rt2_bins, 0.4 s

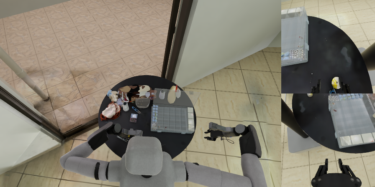R 271 -444 167, 15 54 -83, 97 -26 0, 30. L 261 58 89, -1 -58 -82, -98 17 -10, 55. Camera -106 22 1327, 53 1 -85, 1 -100 -1

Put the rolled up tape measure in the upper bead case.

0 128 128 128 128 128 128 147 119 136 120 130 139 127 55
